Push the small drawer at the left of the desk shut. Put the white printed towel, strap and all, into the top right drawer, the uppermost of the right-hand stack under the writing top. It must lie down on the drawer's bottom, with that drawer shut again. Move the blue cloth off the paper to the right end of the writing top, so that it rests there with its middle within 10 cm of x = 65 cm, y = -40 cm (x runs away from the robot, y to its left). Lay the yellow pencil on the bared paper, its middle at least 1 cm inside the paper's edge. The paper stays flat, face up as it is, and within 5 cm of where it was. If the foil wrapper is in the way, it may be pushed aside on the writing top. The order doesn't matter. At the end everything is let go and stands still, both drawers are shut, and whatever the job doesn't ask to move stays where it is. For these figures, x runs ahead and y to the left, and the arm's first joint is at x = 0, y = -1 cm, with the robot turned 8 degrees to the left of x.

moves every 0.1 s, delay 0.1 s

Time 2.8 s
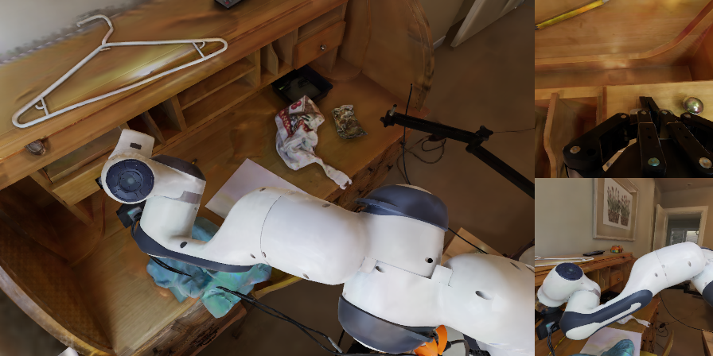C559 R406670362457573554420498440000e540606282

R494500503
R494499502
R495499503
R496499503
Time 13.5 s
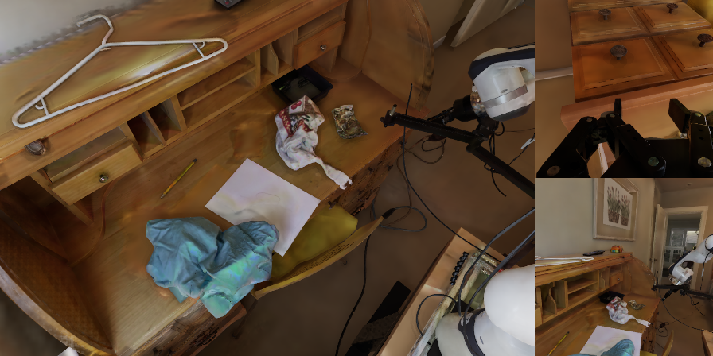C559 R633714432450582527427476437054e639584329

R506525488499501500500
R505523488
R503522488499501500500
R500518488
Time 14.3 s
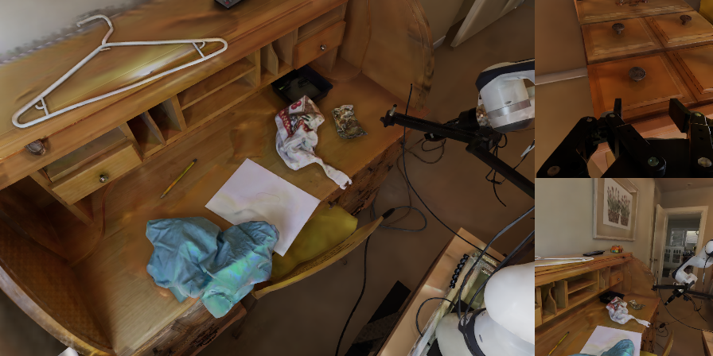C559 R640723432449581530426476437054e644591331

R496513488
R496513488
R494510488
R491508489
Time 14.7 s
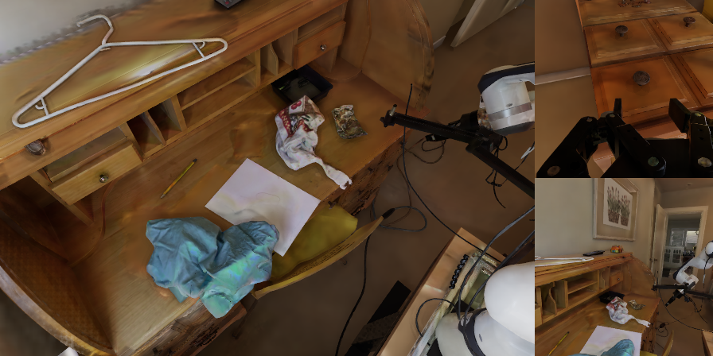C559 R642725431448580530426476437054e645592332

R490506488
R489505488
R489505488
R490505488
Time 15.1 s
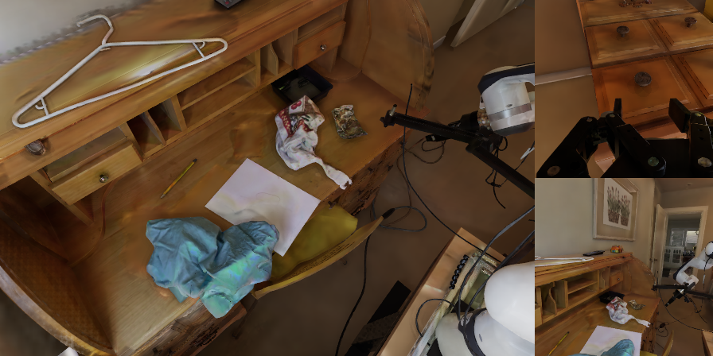C559 R642725432448580530426476437054e645593332

R491505488
R493504488
R495502490
R497499494
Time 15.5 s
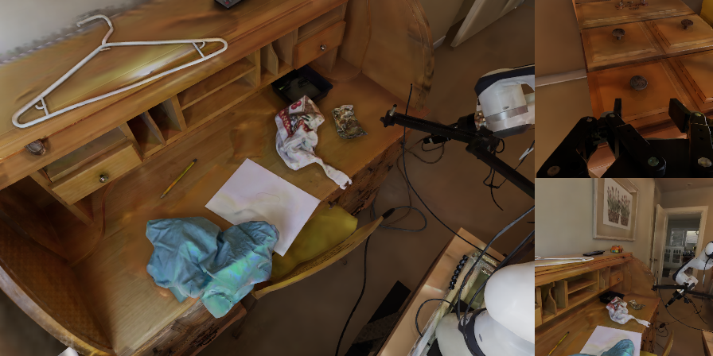C559 R640728430448581529426475437054e645593332

R499496496
R501494498
R502494498
R502495499
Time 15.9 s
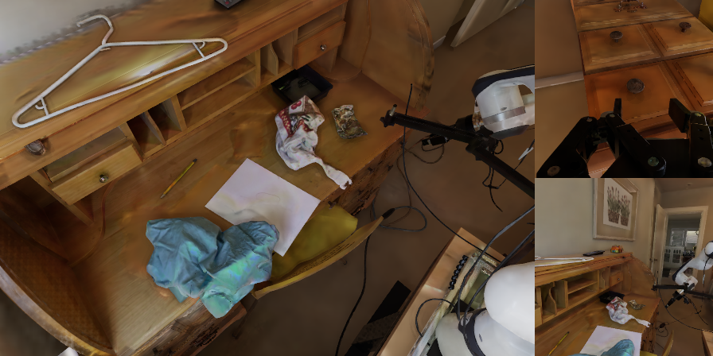C559 R640727429449581529426476437054e644592332

R501498499
hold
hold
hold
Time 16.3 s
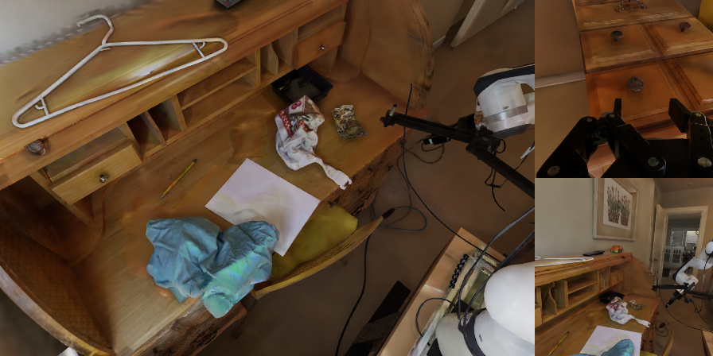C559 R640726428449581529426476437054e644591331

hold
hold
hold
hold
hold
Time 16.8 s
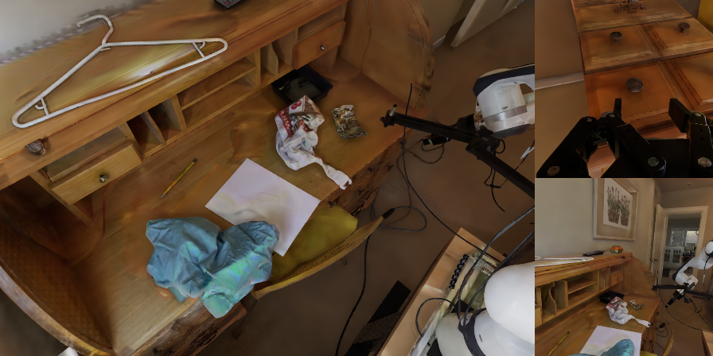C559 R640726428449581528426475438054e644592332

R493513505
R485525510
R479535514
R476544520
R477549525
R483541524
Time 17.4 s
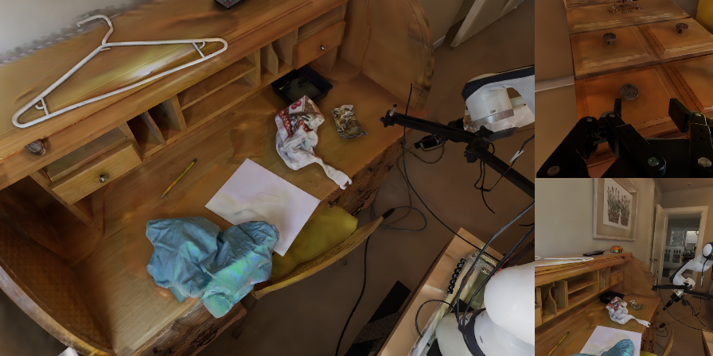C559 R632735429448582526427474437054e642597335

R486537524
R488534524503502500500
R491528523503502500500
R492525521503502500500
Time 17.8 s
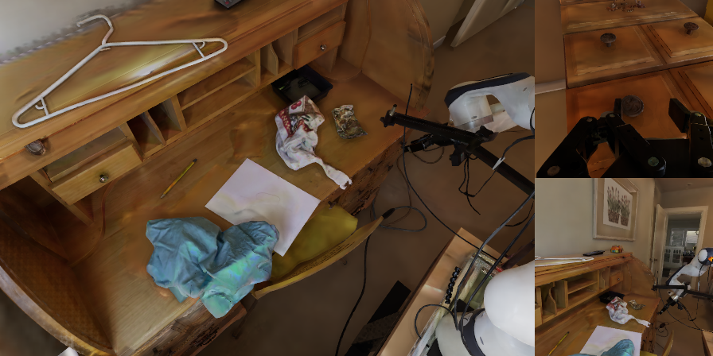C559 R627744433449582526427474437054e640605339

R496519518
R498513515
R500509513502502501460
R501507512502502500460
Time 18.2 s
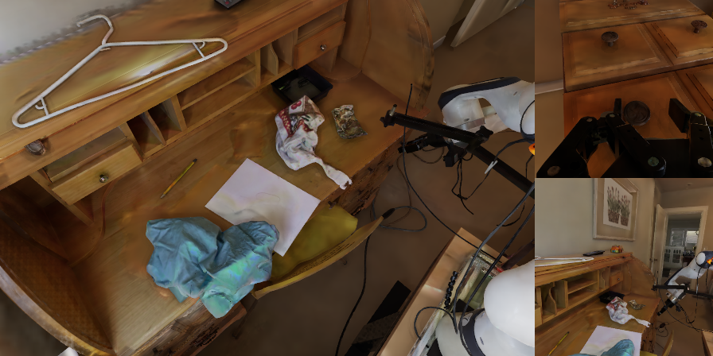C559 R626747434449581527427474437052e640608341

R501506511502502500460
R498506508501501501460
R494506505501500502466
R494506504501500502468
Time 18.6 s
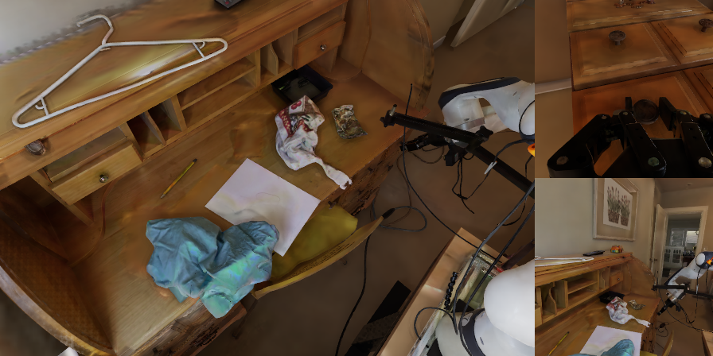C559 R628747436450582528425476438032e640609341

R494506505501500502468
R494506505501500502468
R494506505
R494506505
R494506505
R494506505
R502506495
R510506485
R520506473
R530506462
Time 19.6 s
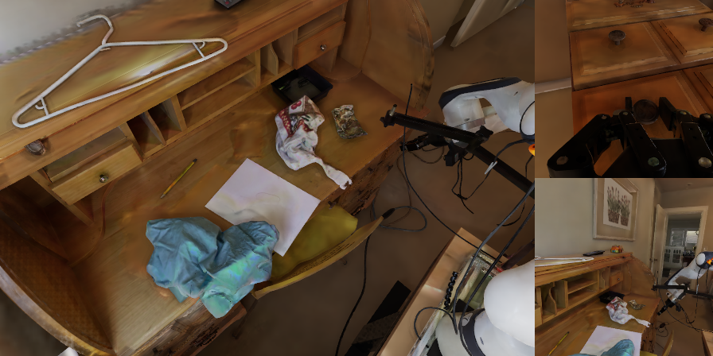C559 R628747436449581529425476438032e642608340

R537506454
R543506446
R546505443
R546505443499499497490
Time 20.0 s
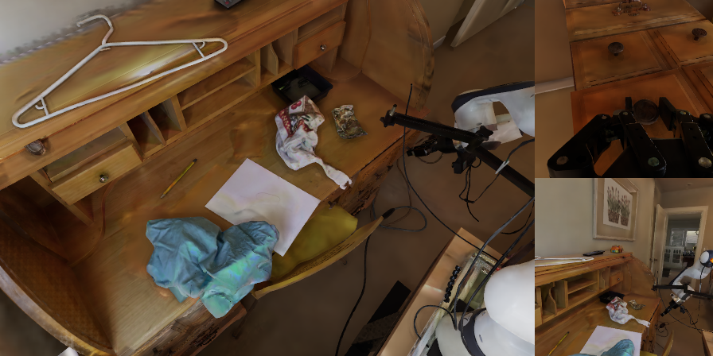C559 R635747427447579530426474438032e647606337

R546505443499499497490
R546505443499499497490
R545505444499499497490
R545505443499498497490
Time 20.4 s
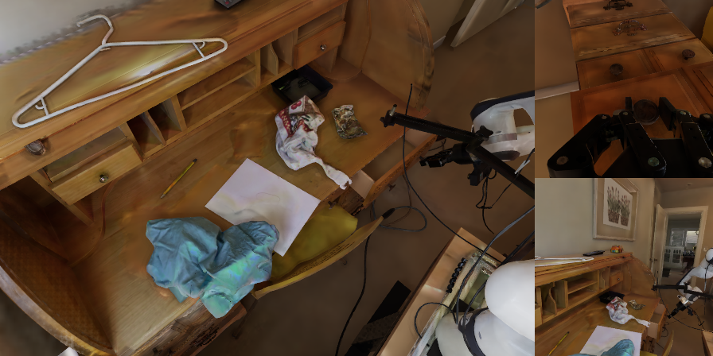C559 R645747416447579530426473438032e653602333

R546505443499498496490
R545505444500498496490
R545505444500499496490
R545505444500499496490
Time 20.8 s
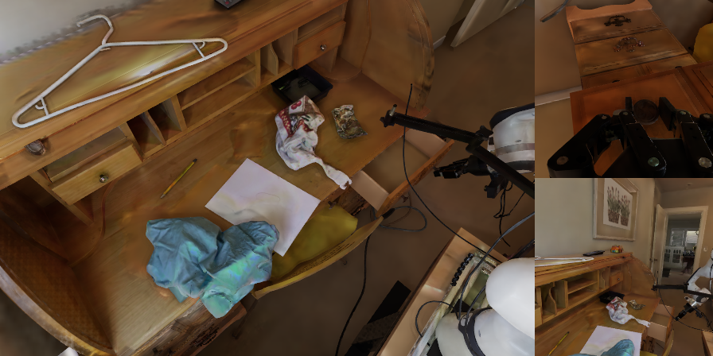C559 R656747403446579530426473439032e658598328

R544505445500499496490
R544505445500498496490
R543506445500498496490
R542506447500498496490
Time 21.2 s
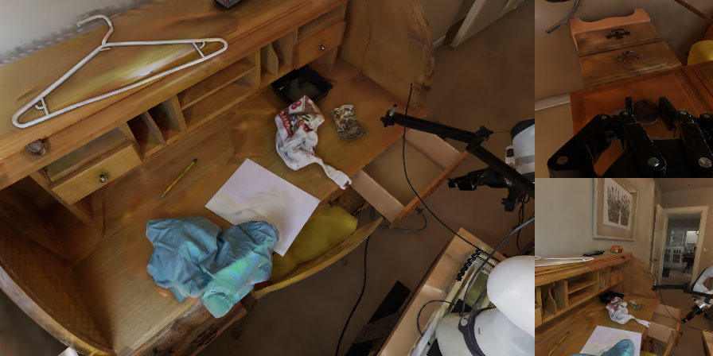C559 R665747392446579530426473439032e662596323

R543506446499498496490
R541506447499498496490
R536506453499498495490
R533506457499498495490
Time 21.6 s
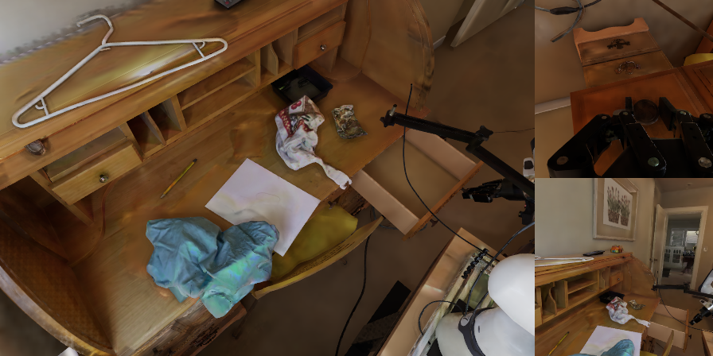C559 R673747383446578531426473439032e665594320

R529506462499498495490
R525506466499497496490
R517506476499497496490
R510506484499497496490
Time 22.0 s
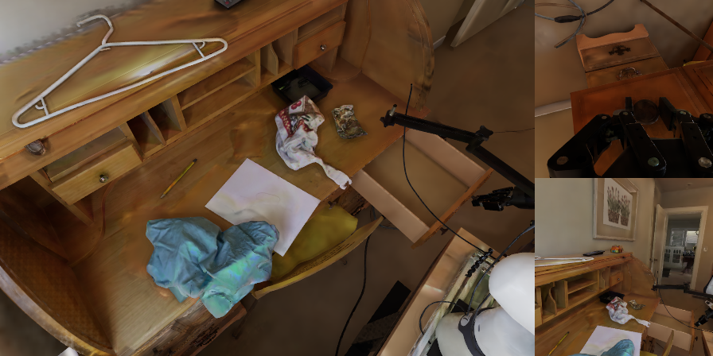C559 R678747377447579531425473439032e667594318

R505506490499497496490
R503506492499497496490
R501506495499497496490
R499506497499497496490
R497506499499497496490
R497506499499497496490
R497506499499497496490
R498506498499497496490
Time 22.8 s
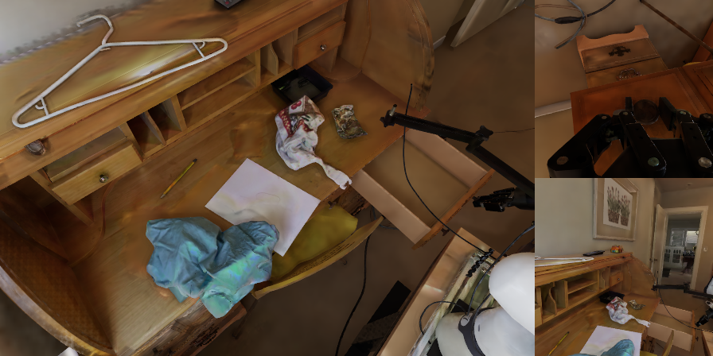C559 R677747377447579531425473439032e667594318

R498506498499497496490
R499506497499498496490
R499506497499498496490
R499506497499498496490
R499506497499498496490
R499506497499498496490
R499506496499498496490
R499506496499498496490
R500506496499498496490
R500506496499498496490
R500506496499498496490
R500506496499498496524
R500506496499498496524
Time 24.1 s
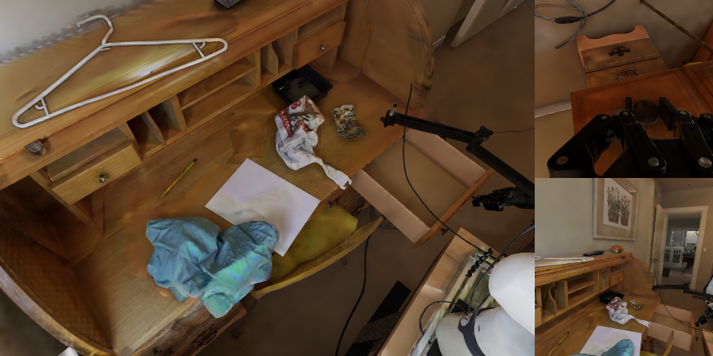C559 R677747378447579530425474439035e667594318

R500506496499498496524
R498505496499498497518
R498502496500498499509
R500500496
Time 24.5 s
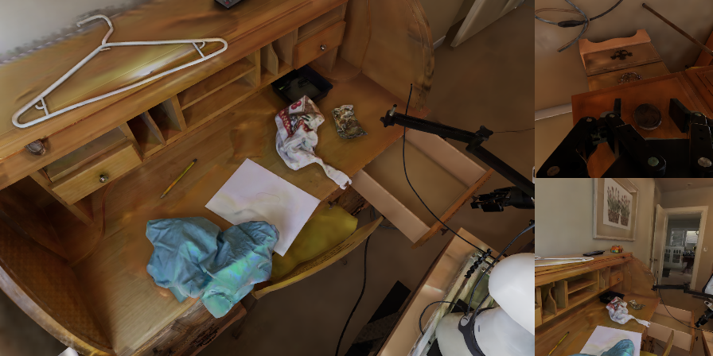C559 R677749378449581529425475439056e666594319

R501498496
R502498497
R502498497
R502498498
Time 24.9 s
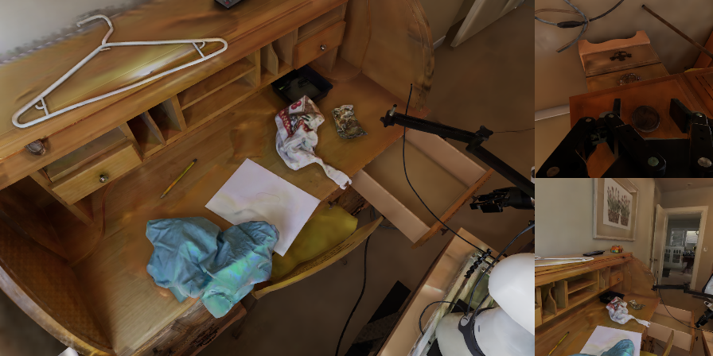C559 R677749377449581529426475438056e666594319

R501498498
R499498500
R498498500
R507482496
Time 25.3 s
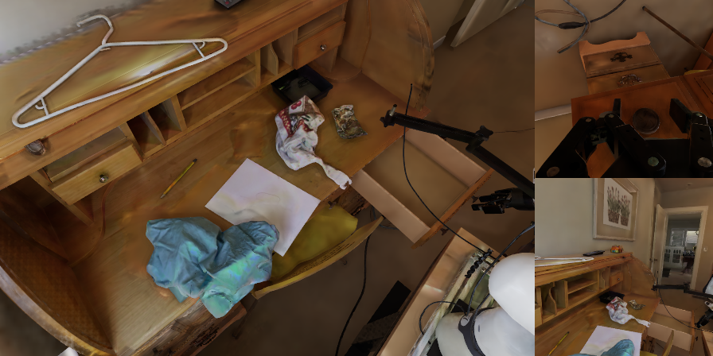C559 R678749376449581529426476438056e667593318

R517467490
R517455490499500500500
R514449491
R497441500495501498500
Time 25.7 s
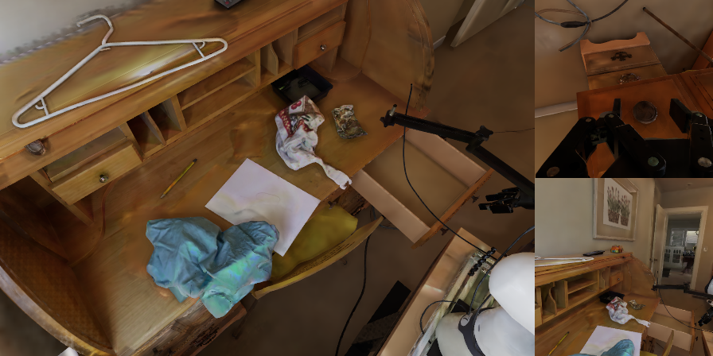C559 R683741375449581529427477436056e665589316

R481436507493501497500
R466431514491501495500
R458428519490501494500
R452430522489501493500
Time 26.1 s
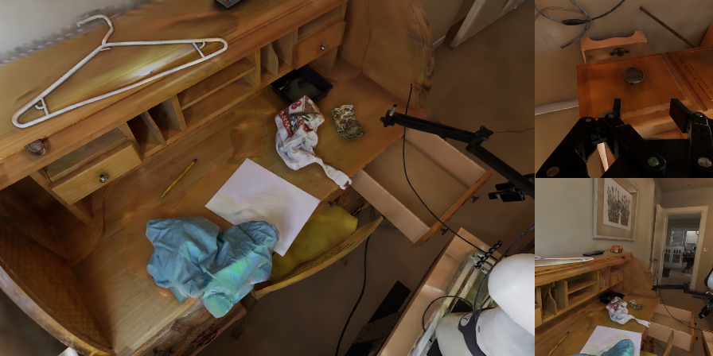C559 R676722380452585523427476436056e654576312

R451433523490502493500
R449439525491502493505
R449445526491502493505
R454456525492502494505
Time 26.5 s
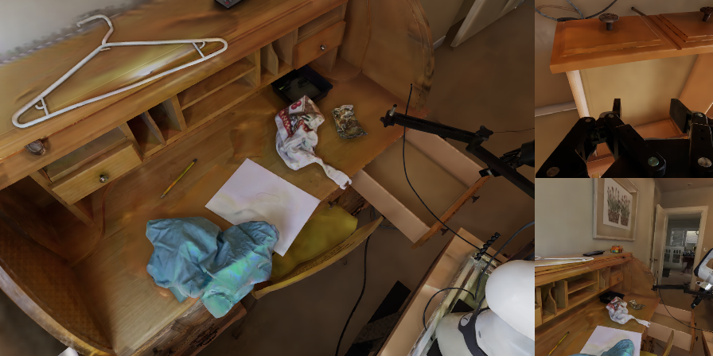C559 R662707388457589516426476437061e642566309

R458464523493503495500
R463470522494503496500
R475479515496503497500
R475480517496503497500
